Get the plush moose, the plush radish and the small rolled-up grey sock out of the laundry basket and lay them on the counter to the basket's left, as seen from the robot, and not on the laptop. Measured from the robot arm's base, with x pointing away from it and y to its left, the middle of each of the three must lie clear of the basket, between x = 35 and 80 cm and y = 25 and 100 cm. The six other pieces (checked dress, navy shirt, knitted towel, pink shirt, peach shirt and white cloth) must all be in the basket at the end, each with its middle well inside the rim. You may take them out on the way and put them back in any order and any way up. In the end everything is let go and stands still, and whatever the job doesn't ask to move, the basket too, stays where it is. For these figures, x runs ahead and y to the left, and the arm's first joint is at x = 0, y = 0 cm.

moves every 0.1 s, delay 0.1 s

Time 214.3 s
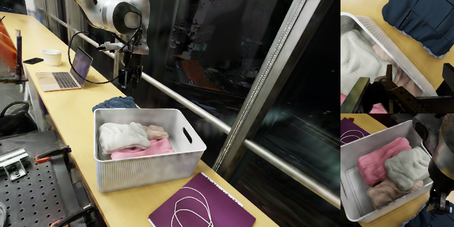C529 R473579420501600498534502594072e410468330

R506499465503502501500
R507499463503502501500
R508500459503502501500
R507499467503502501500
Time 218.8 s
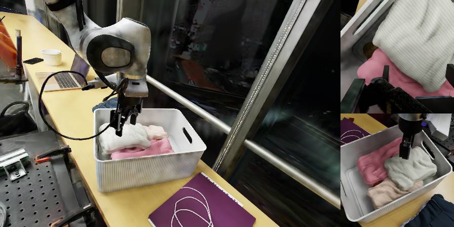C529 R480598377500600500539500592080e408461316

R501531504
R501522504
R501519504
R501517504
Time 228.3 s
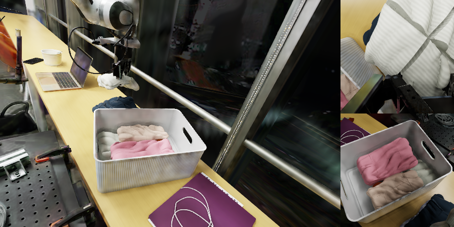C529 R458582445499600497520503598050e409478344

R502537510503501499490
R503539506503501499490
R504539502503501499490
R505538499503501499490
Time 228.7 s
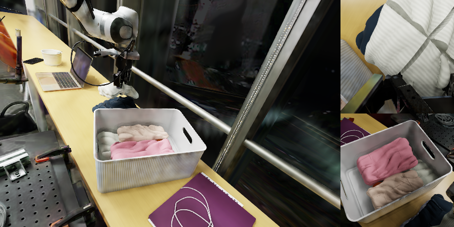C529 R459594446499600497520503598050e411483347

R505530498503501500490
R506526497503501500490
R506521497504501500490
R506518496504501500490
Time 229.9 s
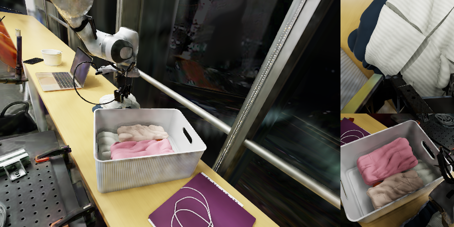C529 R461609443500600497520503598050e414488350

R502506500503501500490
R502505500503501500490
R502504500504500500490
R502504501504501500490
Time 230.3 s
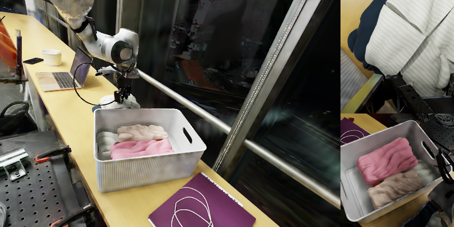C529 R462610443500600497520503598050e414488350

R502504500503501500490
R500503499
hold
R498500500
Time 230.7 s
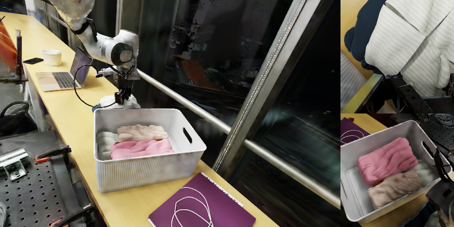C529 R463611443500600499521501598050e415488350

R498498501
R498498501
R498497501
R498497500
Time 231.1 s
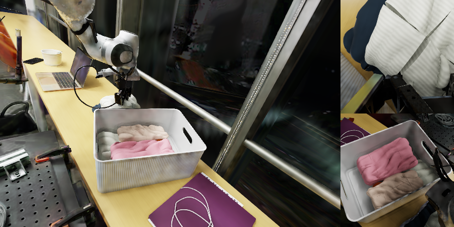C529 R462611443500600500521501598050e415488349

R499498500
R499498500
R499498500
R499498500
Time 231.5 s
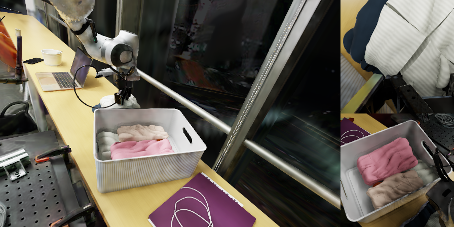C529 R462611443500600500521500598050e415488349

R499498500
hold
hold
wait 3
R499500499500500500528
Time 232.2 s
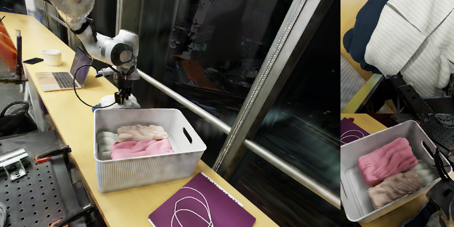C529 R462610443500600500521500598050e415488349

R499499499500500500528
R499498499500500500528
R500498499500500500520
R500491499500500500510
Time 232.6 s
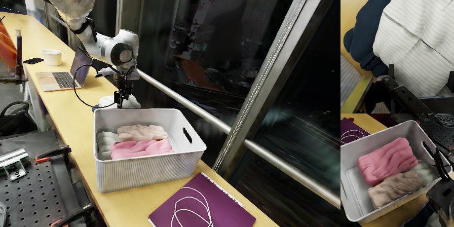C529 R462610443500600500521500598077e415487349

R499484499
R499469498
R498457497
R498442496499501501500
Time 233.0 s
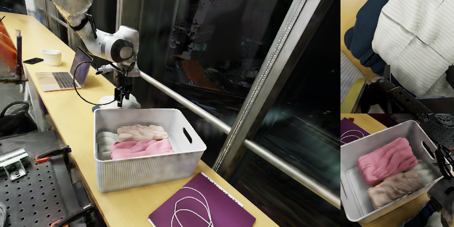C529 R463604444500600501521499598077e414484347

R497432496499502501500
R504431487499503501500
R511434479499504500500
R520457469499505500500
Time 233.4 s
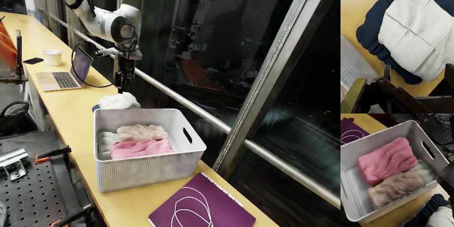C529 R463583442500600501523499597077e411477341

R526478460498505501500
R528495455498504501500
R528504454498503501500
R528505456499502501500
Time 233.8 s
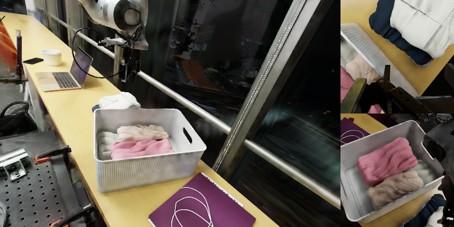C529 R471577431500600500529500596077e410471335

R528502458500502500500
R528500460
R529499461502502499500
R529499461
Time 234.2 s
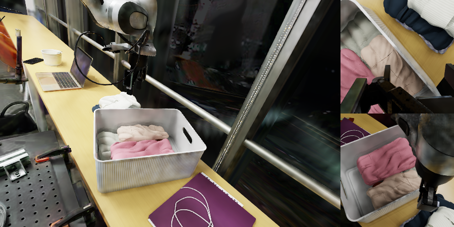C529 R479578418499600498532502595077e411468330

R529500461502502499500
R529500461
R529500462502501499500
R530500463502501499500
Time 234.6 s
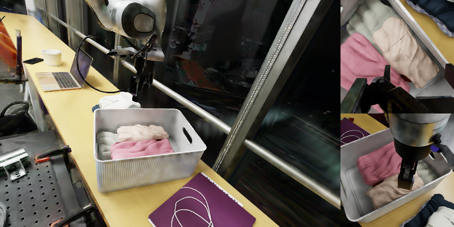C529 R487578405499600499535502594077e412466325

R530499463502502499500
R531499463
R522499475
R520500478501500499500
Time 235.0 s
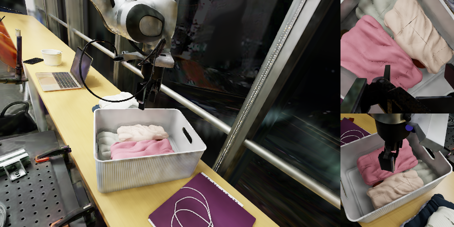C529 R495577393499600499538501592077e413465321

R519501481501500499500
R519502481
R519502482502500499500
R517502485
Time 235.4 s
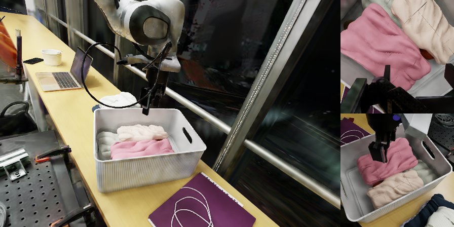C529 R499578387499600499540502592077e414464319

R513501490
R510504495501500499500
R508506498
R508508499
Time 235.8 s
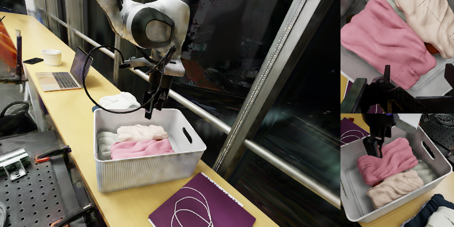C529 R501579383498600499541502591077e414464319

R509510499
R510511499
R511512499
R511510501
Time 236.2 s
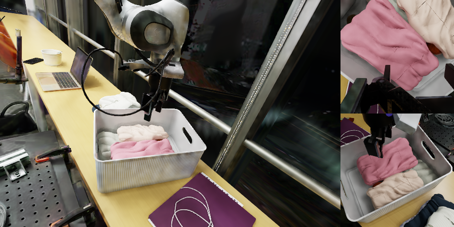C529 R501580382498600499541502591077e414464318

R511508502
R511507503
R511506503
R511506503
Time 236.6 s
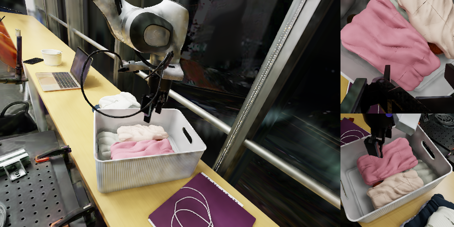C529 R501581382499600499541501591077e415464319

R509505503
R507504503
R505501503
R504499503
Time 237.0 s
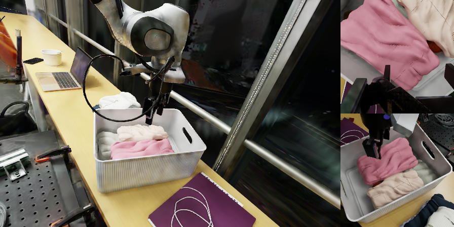C529 R503583382499600500540500592077e416465319

R502498502
hold
hold
hold
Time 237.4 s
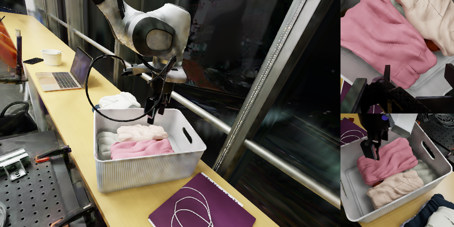C529 R504582383500600500540500592077e416466320

hold
hold
hold
R498500499
hold
R498500499
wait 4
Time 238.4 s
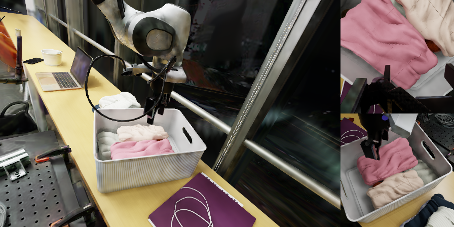C529 R504583383499600500540500592077e417466320

hold
R500511501
R501523501
R501537502
R503548504
R504553505
R505554505502499498500
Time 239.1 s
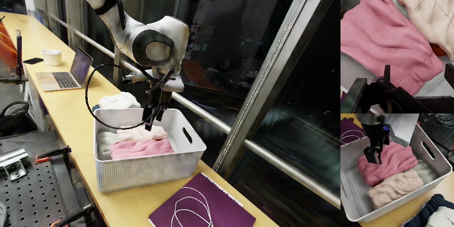C529 R503593382498600499540502591077e420469323

R504552505502498497500
R504547505502498497500
R503531505502499498500
R502526505
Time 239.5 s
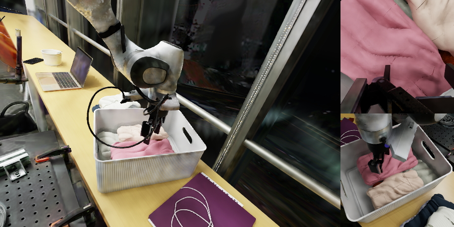C529 R504608382498600498540502592077e424475327

R503521506502499498500
R504517507502499498500
R504517507502499498500
R504516507502499498500
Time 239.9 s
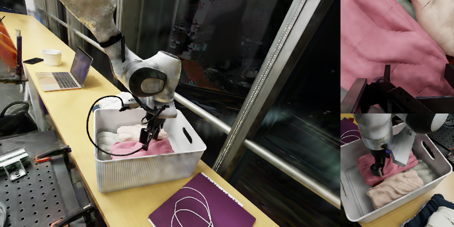C529 R503613382498600498540503592077e426478329

R504515507502499498500
R504512507502499498500
R504511507502499498500
R504510508503499498500
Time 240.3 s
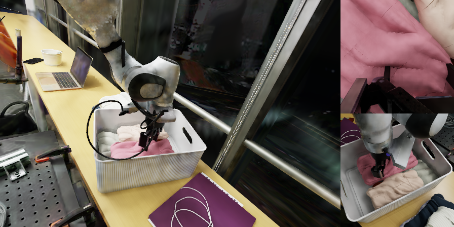C529 R504616382498600498540503592077e427479330

R503512507502499498500
R503514507
R502514506
R502512506
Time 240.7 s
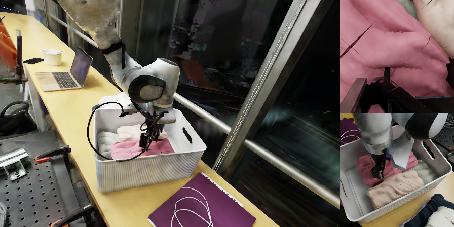C529 R504618382499600498540502592077e428480330

R501511505
R501510505
R501510505
R501509505
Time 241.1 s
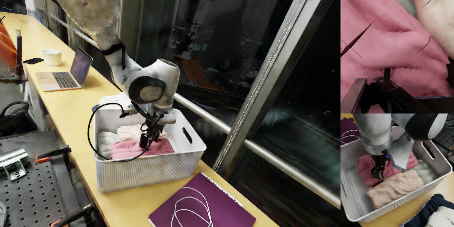C529 R504618383499600499539502592077e428481331

R500509504
R500506503
R502500502
R503495501
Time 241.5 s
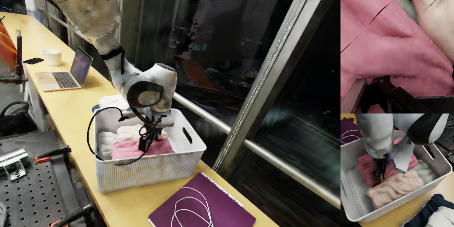C529 R504622384499600499539501592077e429482331

R503492501
R502493500
R500495498
R498496497
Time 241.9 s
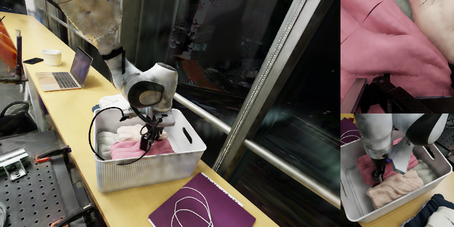C529 R505621384500600500539500592077e429482331

R497496497
R497497498
R496497498
R496498498
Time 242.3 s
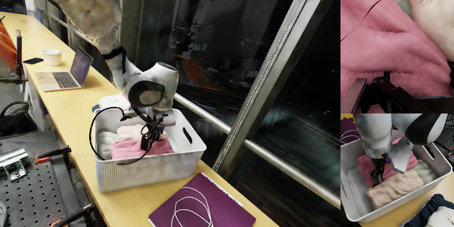C529 R505621384501600500539500592077e429482331

R495499498
R496500498
R497500498
R498500499
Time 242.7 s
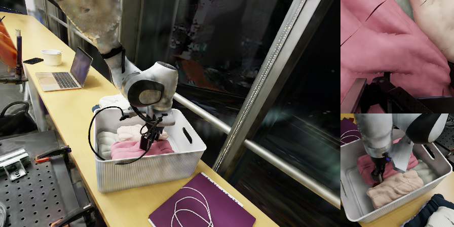C529 R505620384500600500539500592077e429482331

hold
hold
hold
hold
R501500500500500500460
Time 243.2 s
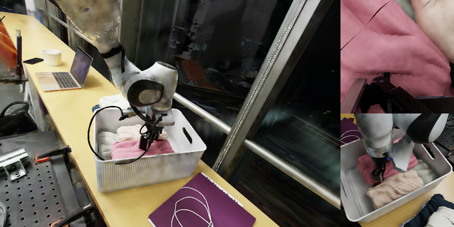C529 R504620384500600500539500592077e429481331

R501500500500500500460
R501500500500500500460
R501501500500500500460
R501501499500500500460
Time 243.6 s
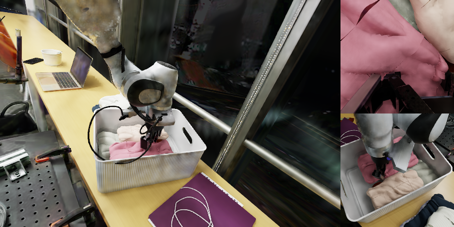C529 R504620384500600500539500592051e429481331

R501501500500500500460
R500501500500500500460
R500501500500500500460
hold
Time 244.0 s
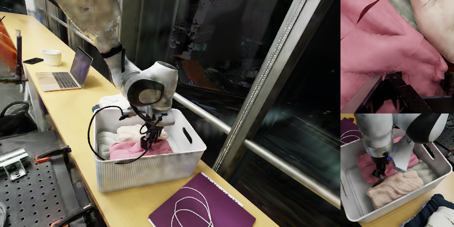C529 R504620384500600500539500592051e429481331

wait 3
R500492500
R500483500
R500472500
R500463500
R499448499500497500490
R498437498500494499490
